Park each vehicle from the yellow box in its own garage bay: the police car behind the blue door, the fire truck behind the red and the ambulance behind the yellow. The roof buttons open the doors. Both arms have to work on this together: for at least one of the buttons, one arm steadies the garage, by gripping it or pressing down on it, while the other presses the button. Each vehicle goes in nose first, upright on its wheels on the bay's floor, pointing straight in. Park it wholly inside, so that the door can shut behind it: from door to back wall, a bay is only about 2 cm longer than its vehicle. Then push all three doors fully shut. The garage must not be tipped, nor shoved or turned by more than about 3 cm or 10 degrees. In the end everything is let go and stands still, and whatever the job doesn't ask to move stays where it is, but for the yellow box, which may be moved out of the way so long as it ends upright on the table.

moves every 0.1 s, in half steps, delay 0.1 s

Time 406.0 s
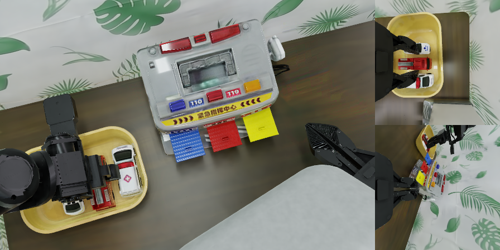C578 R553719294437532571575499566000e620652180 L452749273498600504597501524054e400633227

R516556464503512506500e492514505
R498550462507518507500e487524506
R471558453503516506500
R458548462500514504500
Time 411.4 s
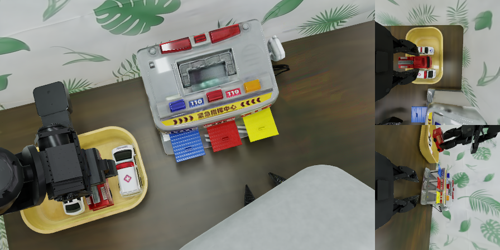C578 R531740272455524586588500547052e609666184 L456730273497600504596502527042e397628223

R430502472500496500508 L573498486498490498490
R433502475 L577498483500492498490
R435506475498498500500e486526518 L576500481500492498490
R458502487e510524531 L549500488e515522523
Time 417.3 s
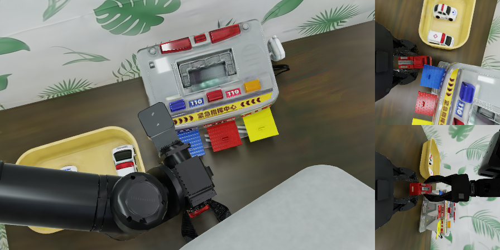C578 R502742260451525583586501551041e607683209 L497742270497600504589501545042e422643254

L498502500500498500514
L498500500500500500511
L502498502500500498505
R498498498
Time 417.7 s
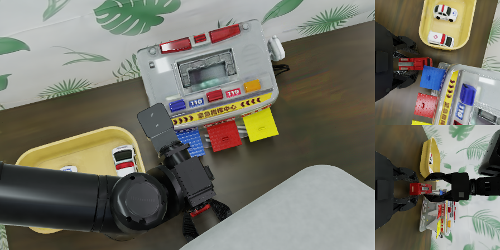C578 R503742261451525583586501550041e607683209 L496743269497600503589501546054e422643254

R498498498
R498498498
R498498498
R498498498 L500470502
R498498498 L498440500
L488434501502502500500
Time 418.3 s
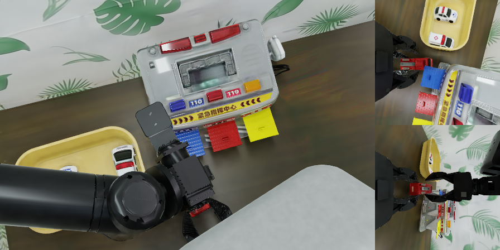C578 R503742261451525583586501550041e607683209 L496739269497600502589501546055e420641253

L476446503502504500500
R518500516500508500490 L452466499500510500500
R536502534500516500490 L436476501500512500500
R532502533500514500490 L446488502500506500500
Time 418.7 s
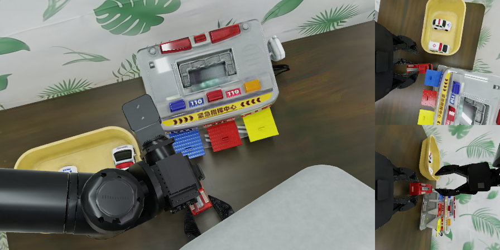C578 R505742263454525585588501547041e607683209 L490730269498600503591501541055e414634249

R534502532502514498490 L446492502500506500500
R545502539500518498490 L435494497500510500500
R550502549500520500490 L422496501500508502500
R532500531500512500490 L448498504
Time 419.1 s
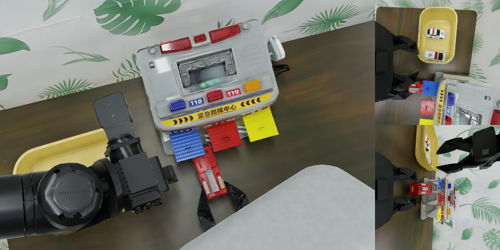C578 R513742270465525590593501537041e608683209 L478728268498600503594501535055e405628240

R525502523500508500490 L448500504502502502500
R527504523500510500490 L438504501
R531502529502512500490e497498490 L420506501500502500500
R520504518500508498490e497498488 L448504502
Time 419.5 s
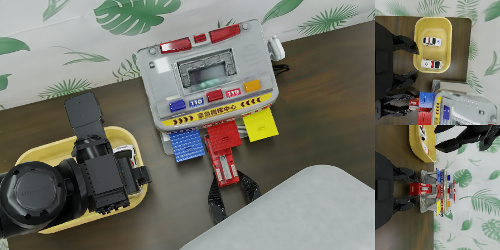C578 R518742276471525593596501529041e608683209 L467729269498600503595501532055e400624231

R509504505 L448504504500500502500
L440506501500504500500
L420506503500502502500
L446504502
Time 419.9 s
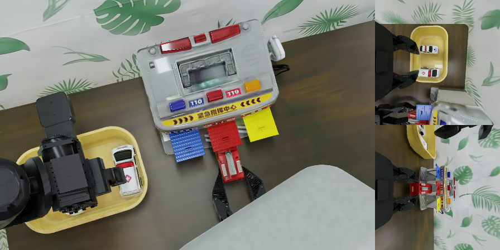C578 R520742277474525593596501527041e608683208 L455730269498600503596501529055e397622222

L450506502500502500500e492506465
L439510499e491508459
L440510503
L462522502500500502500
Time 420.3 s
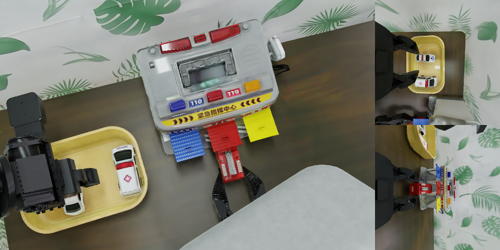C578 R520742277474525593596500527041e608683208 L444731268498600503596501528055e395623215

L474536503
L486546498
L495544494
L502538496
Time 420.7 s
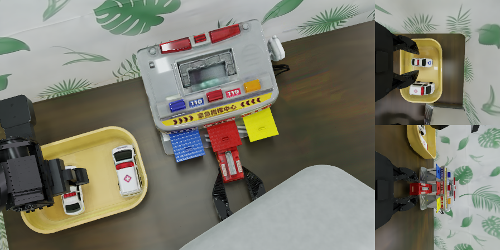C578 R520742277474525593596500527041e608683208 L439738269498600504596501527055e395624215

L500526498
L500520498
L500518500
L500518498
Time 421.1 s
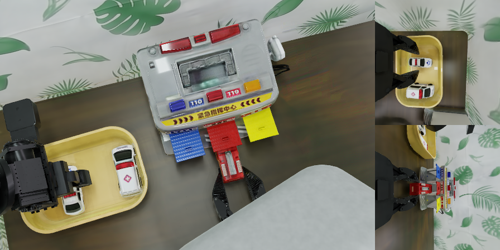C578 R520742277474525593596500527041e608683208 L439742269498600503596501527055e395626218

L500516498
L500514498
L500514500
L498514500
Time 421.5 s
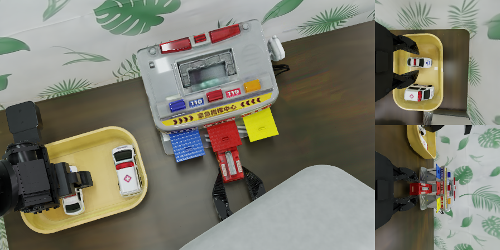C578 R520742277474525593596500527041e608683208 L439745269498600503596501527055e396627219

L500512500e500510498
L500506500e500510496
hold
hold
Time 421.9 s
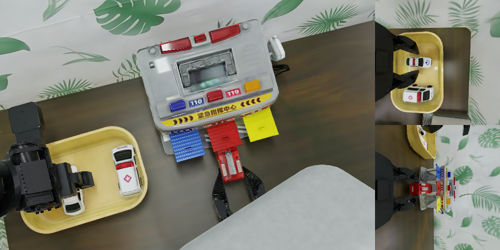C578 R520742277474525593596500527041e608683208 L440747269498600503596501527055e396628219

hold
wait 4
R493500525500498500490
R485500550
R484496572
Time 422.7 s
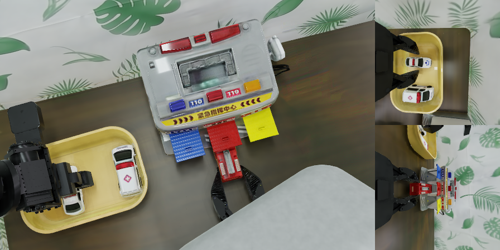C578 R519743279473527593596500528041e608683209 L439747269498600503596501527055e396628219

R484496572
R486494554
R489496544
R488500538
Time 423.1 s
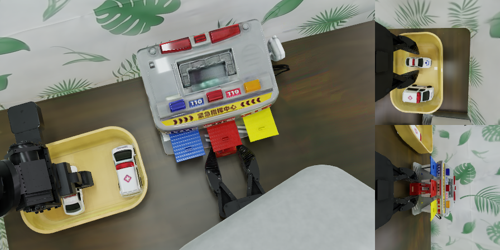C578 R516743290473526593596500528041e606685214 L439747269498600503596501527055e396628219

R490500537
R493500529
R496502523
R496502519
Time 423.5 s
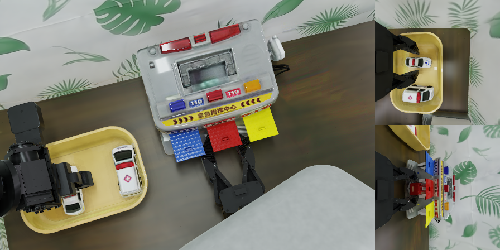C578 R514743296473526593596501528041e604687216 L439747269498600503596501527055e396628219

R498502516
R498502516
R498504516
R496502517
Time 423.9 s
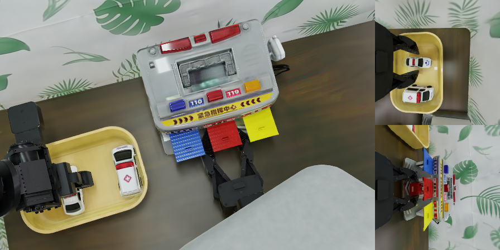C578 R514743299473526593596501528041e603687217 L439747269498600503596501527055e396628219

R498502514
R499500508
R500502504
hold
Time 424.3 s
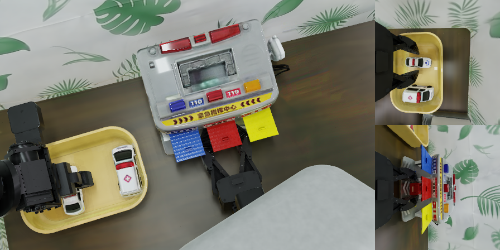C578 R513744301473526593596500528041e603688218 L439747269498600503596501527055e396628219

hold
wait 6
R500500500500498500517 L500518500500504500500
R500500500500498500517 L502534502500506500500
R505502487500500500514 L504526498
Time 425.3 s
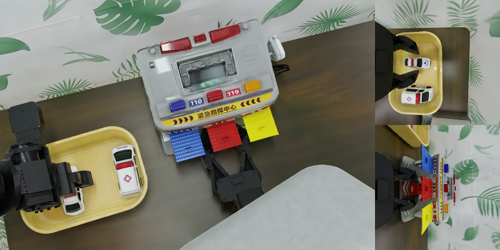C578 R513744301473526593596500528047e603688218 L439749269498600504597501526055e396629219

R505502475500500502506 L504510498
R507508469
R507510475
R506508481
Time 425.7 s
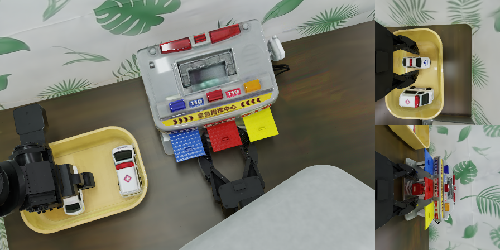C578 R514744298473525593596501528056e603687217 L439751269498600503597502525055e397630221

R506508483
R506508481
R506508481
R506508481
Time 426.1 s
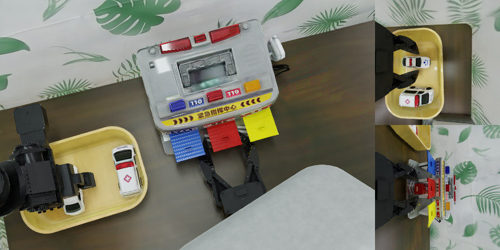C578 R515744295473525593596501528056e604687216 L439751269498600503597502525055e397630221

R506508483
R505506487
R503504492
R503504494
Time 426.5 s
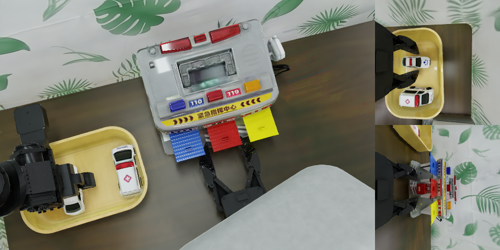C578 R515745293473525593596501528056e604687215 L440751269498600503597501525055e397630221

R501504494
R501504494
R501504494
R502502496
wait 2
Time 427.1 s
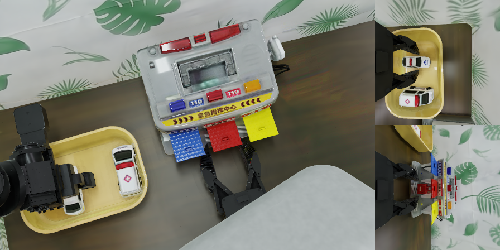C578 R516745293472525593596501528056e604686215 L440751269498600503597501525055e397630221

hold
hold
R500500500500500500460 L500500500500500500472
R500500500500500500460 L500500500500500500472
R500500500500500500460 L500500500500500500478
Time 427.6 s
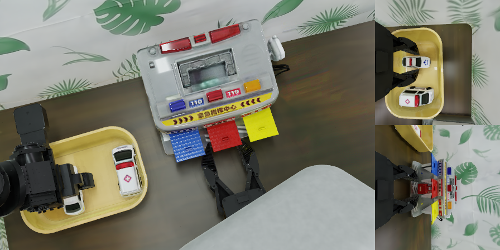C578 R516745293472525593596501528040e604686215 L440751269498600503597501525044e397630221

R500500500500500500478 L500500500500500500489
R500500500500500500490 L500500500500500500489
L500500500500500500489
hold
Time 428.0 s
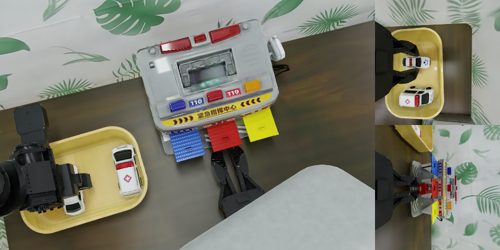C578 R516745293472525593596501528008e604687215 L440751269498600503597501525039e397630221

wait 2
R494502523 L500476500
R487504546 L500454500
R485500560 L500432504
R486496556 L499424506
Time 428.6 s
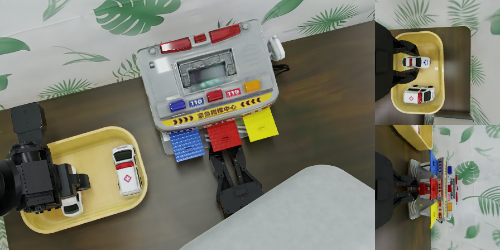C578 R514746297472526593596501529008e603687217 L440746268498600502597502525039e396628219

R492498537 L499446506
R490498539 L499456506
R487502546 L500454502
R492496535 L501466506
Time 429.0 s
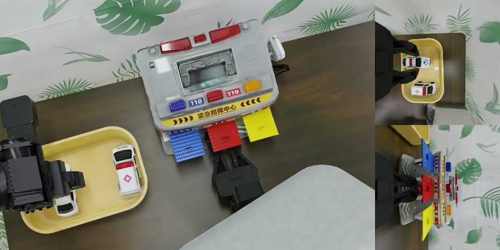C578 R512746305472526593596501529008e601689220 L439735268498600502597502525039e395625215

R498496516 L501486506e499504488
R504498485
R510496465
R513496452
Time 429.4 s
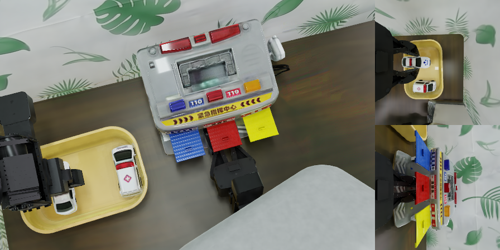C578 R512745306473525593596501528008e600689221 L440732269498600503597501525039e394624213

R509498455
R508496465
R507496471
R504496483
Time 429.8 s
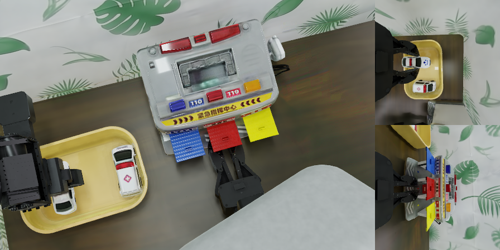C578 R514745298473525593596501528008e603687217 L440732269498600503597501525039e394624213

R502498486
R503496488
R502498486
R503498488
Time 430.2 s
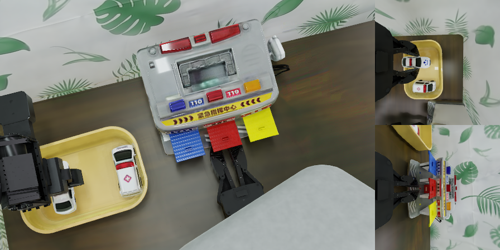C578 R515745295473525593596501528008e604687216 L440732269498600503597501525039e394624213

R503498488
R503498488
R501498492
R502496496
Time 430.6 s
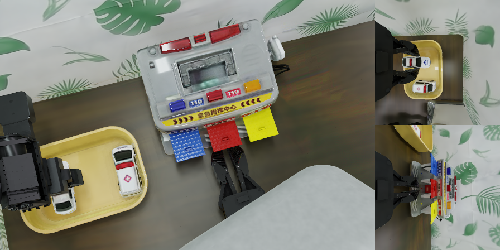C578 R516745292473525593596501528008e605686215 L440732269498600503597501525039e394624213

R500496500
hold
hold
hold
R491498477500494500540
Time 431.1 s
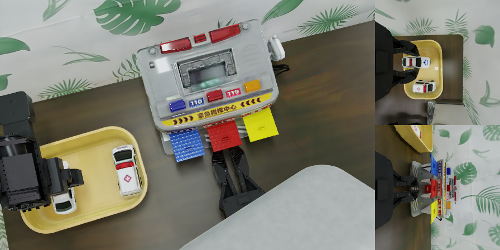C578 R516744292472525593596501528008e605686215 L440732269498600503597501525039e394624213

R485496451500488500540
R480498432500484500540 L526500497500496500490
R480498426500484500532 L554500496500492500490
R483500438500486500520 L564498493500494498490
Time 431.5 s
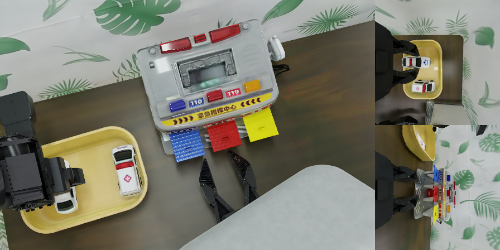C578 R513743283465524591593501536050e607685213 L442732269497600503596502528039e395625214

R488502443498488498511 L566498495500494498490
R486502447498488498500 L572500494500492498490
R484500443500486500500 L584500493500492498490
R490500461500490500500e502492482 L559500491
